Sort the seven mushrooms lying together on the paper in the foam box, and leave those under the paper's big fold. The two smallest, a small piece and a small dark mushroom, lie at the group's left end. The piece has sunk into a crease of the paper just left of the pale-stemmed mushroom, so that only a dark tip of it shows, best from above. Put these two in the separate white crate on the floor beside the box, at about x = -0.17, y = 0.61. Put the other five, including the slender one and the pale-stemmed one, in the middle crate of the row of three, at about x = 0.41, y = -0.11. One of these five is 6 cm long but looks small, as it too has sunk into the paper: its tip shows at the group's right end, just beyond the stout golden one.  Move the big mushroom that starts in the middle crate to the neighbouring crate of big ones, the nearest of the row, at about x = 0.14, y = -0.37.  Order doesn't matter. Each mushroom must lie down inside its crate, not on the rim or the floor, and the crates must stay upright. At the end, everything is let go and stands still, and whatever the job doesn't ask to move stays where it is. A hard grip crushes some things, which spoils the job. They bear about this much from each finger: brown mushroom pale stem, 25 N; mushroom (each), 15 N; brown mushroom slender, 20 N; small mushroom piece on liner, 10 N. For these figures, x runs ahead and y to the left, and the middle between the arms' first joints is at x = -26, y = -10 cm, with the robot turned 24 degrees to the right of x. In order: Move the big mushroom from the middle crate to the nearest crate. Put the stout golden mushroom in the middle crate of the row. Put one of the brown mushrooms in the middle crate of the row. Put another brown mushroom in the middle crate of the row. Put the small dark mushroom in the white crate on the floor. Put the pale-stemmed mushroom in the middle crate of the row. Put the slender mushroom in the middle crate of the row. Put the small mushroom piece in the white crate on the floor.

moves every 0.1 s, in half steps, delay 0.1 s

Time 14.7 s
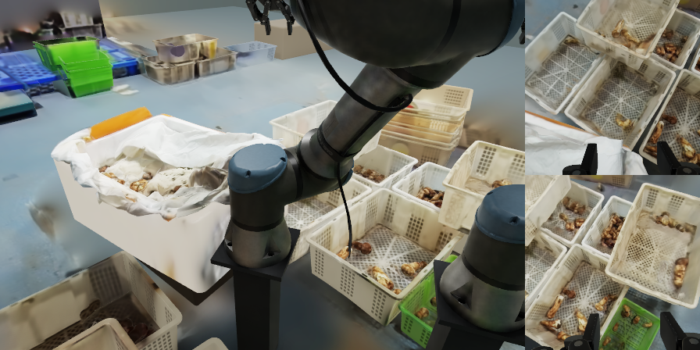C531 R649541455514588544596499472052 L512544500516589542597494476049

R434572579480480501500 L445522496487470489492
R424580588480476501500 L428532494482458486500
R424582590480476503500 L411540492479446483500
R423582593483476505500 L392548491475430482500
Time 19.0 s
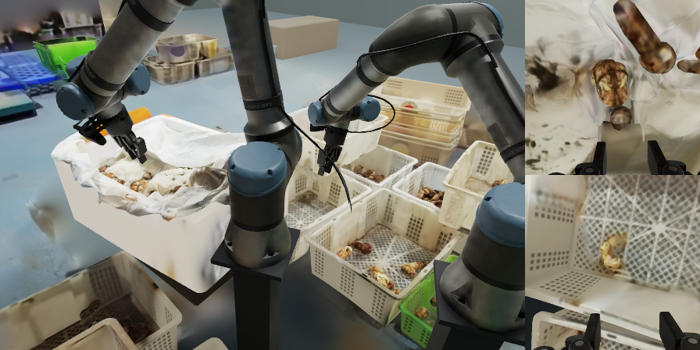C531 R556679534479596481558528577051 L408633490518595527419499559038

R456632483486480504500
R458632480486480504500
R461628477487482505500
R461626477487484505500
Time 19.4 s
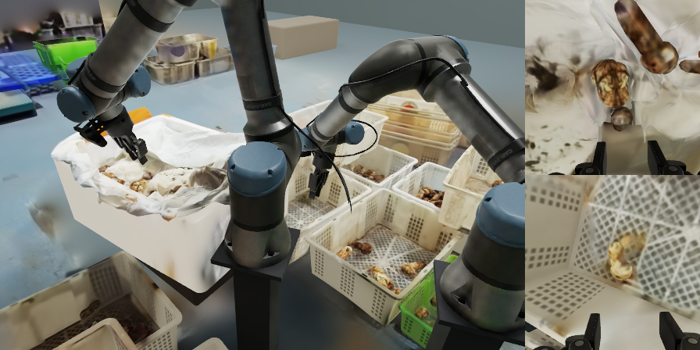C531 R550700531480594472548535580051 L408633490518595527419499559038

R467606478486488504500
R474590478490490503500
R484558486492492502500
R489540490496494501500
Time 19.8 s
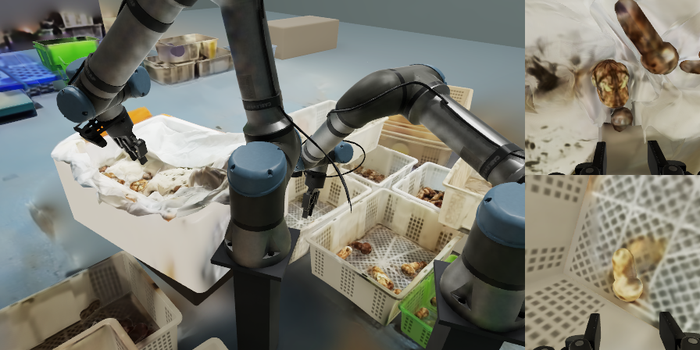C531 R544720527480591463540542581051 L408633490518595527419499559038

R495516497
R497508497
hold
hold
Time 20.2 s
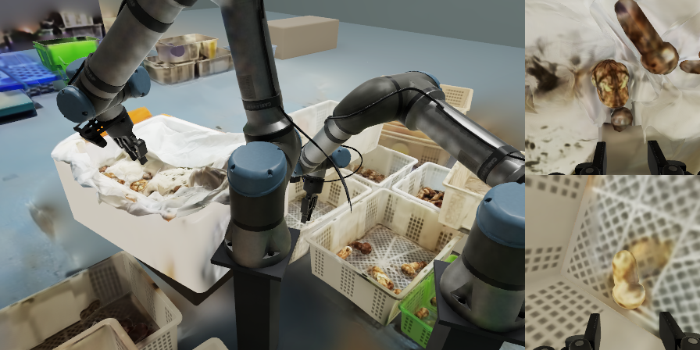C531 R543722526480590462539543581051 L408633490518595527419499559038

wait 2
R498508499 L503508503
R497518495498498501500 L505518505
R491540488494494502500 L511538510
R487558483492490502500 L516552514500502500500
R486564479494490502500 L517560516
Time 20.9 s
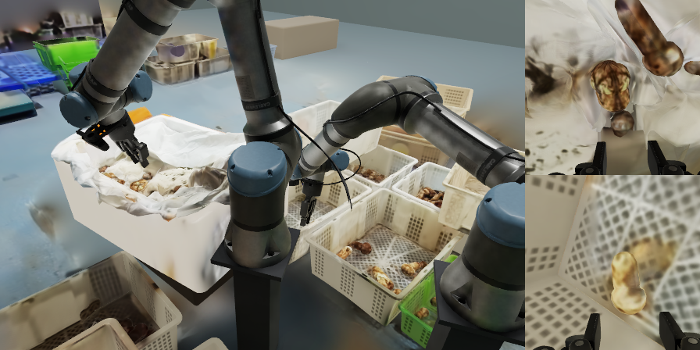C531 R542727525481589460537545581051 L409637491518595527419498559038

R488560478496492501500 L515558517
R491544482 L510546514
R492536486 L509538512
R493522489 L508526508
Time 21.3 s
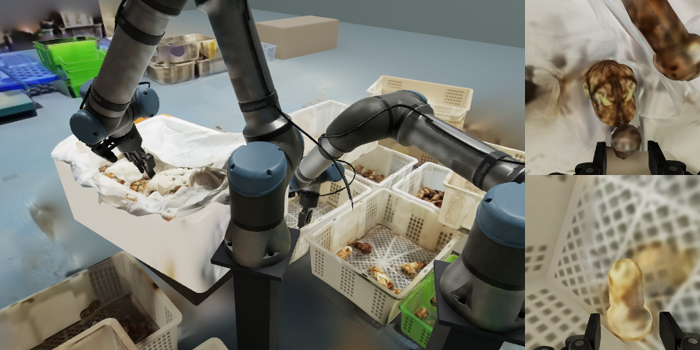C531 R540737521482588457533547582051 L411647493518595527420498559038

R495520489 L506520507
R497508495500500500486 L503510503500500500484
R499504498500500500486 L502504501500500500484
R499502498498500501487 L502500501500500500486
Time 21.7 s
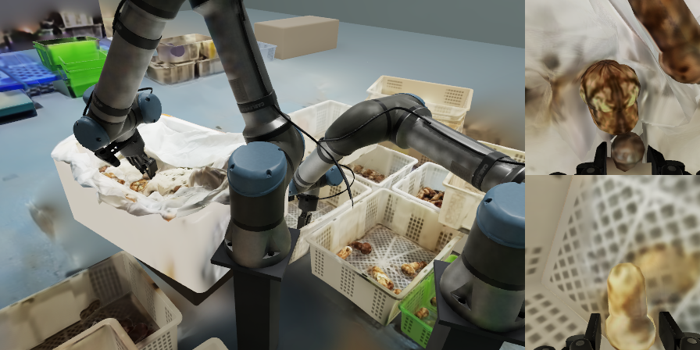C531 R539740520482588457533547582038 L412650494518595527420498559022

hold
hold
hold
hold
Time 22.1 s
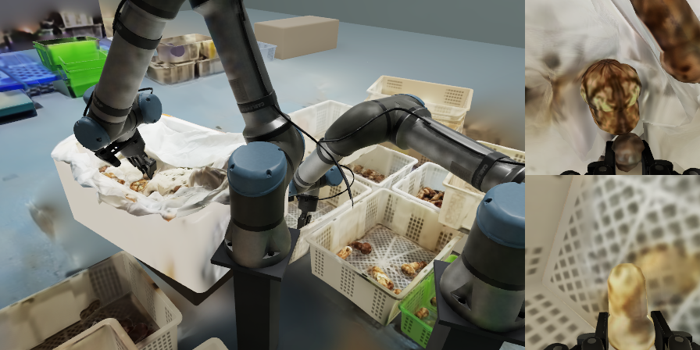C531 R539740520482588456533547582038 L412651494518595527420499559022

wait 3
R501492502 L498492499
R502484506 L498486499
R506462517502502499500 L495474495
R509446527 L494466491
R514426531506506498500 L487446483
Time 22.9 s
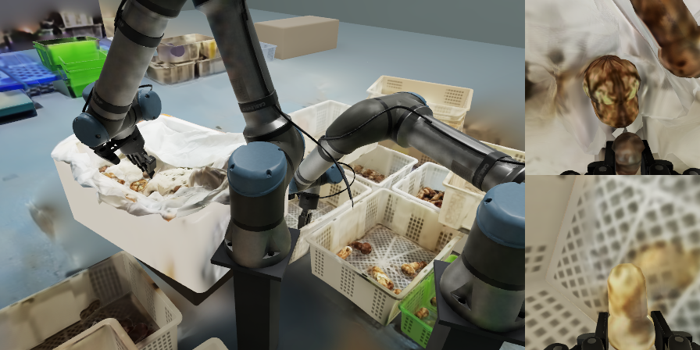C531 R540737521482588456534547581038 L412648494518595527420499559022

R514418531508510498500 L484432479
R511428526508512498500 L481426476
R507450519506508498500 L484432477
R503476510 L487452483
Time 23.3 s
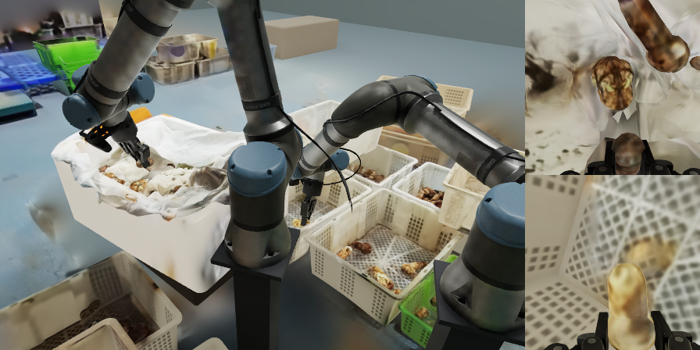C531 R543725526481590460539544581038 L410636491518595527420499559022

R502488506 L491468488
R499494504 L495486495
R499496502 L497494497
R499496502
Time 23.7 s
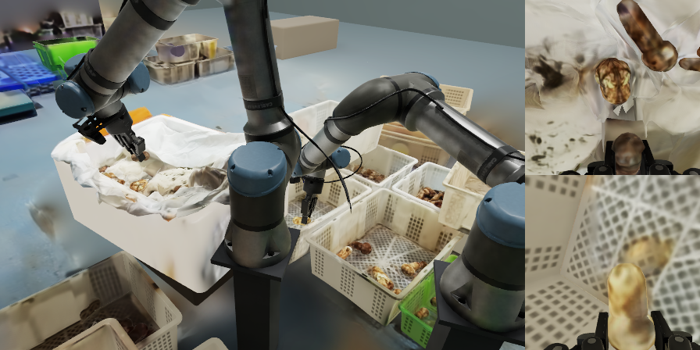C531 R543723526481590461540543581038 L409630489518595527420499559022

R499496502
R499496502
R499496502
hold
hold
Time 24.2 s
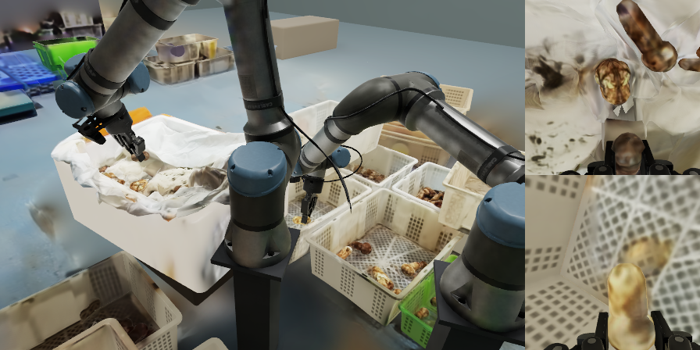C531 R543722526481590462540543581038 L408630489518595527420498559022

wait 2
R500490506502498501500
R499482513
R498464523506494500500
R499454527508490498500
R507430533510488497500
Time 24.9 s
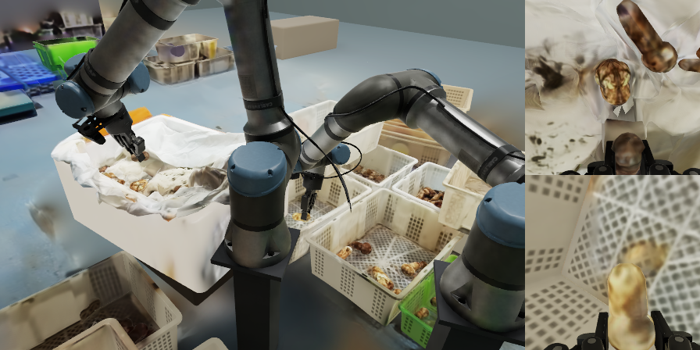C531 R543718529481591463538541583038 L408630489518595527420498559022

R512420532510488497500
R535400522514490496500 L504488501
R553392507517490495500 L509478502500502500500
R580392483517494495500 L522450507499504504500
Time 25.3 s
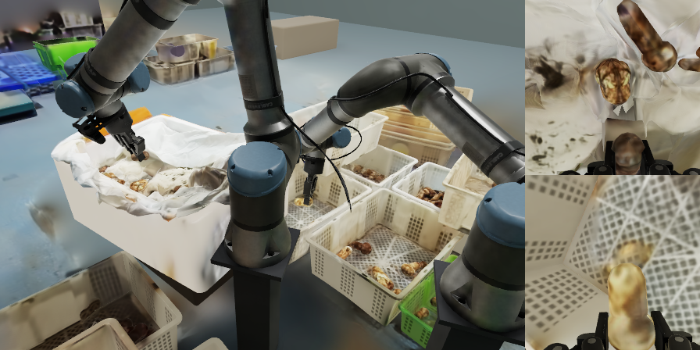C531 R546702534486594469532534588038 L409629489518595527420498559022

R593402467517494494500 L532432512498506507500
R608428447514498492500 L557420528495508512500
R610448438514498492500 L573424543493508512500
R614478431513502493500 L597436563491510515500
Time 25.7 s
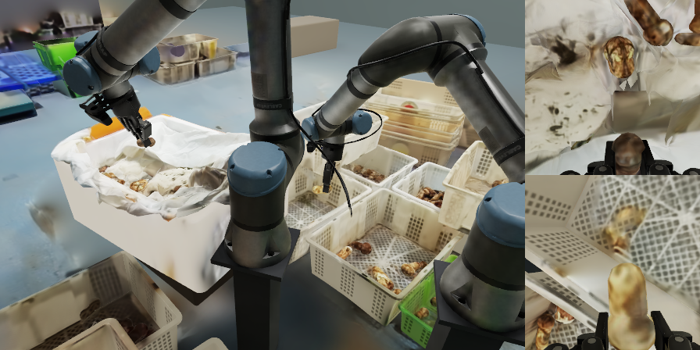C531 R564686527491597479531523592038 L416617492514596524422496563022

R613494427513502495500 L610450574490510517500
R609522428511504495500 L620468586488512518500
R607538428511502495500 L619476591488512518500
R603560429511504493500 L619488593488510518500
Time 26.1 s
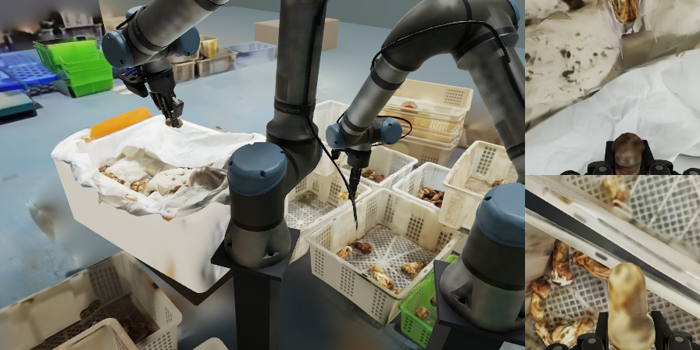C531 R584686514494599487533514593038 L436609506505598517427492568022

R602572430511504493500 L617492593490510517500
R596588431509504496500 L619500593490510517500
R596600431507502496500 L619502593490510517500
R589610435507504496500 L619514591488510518500
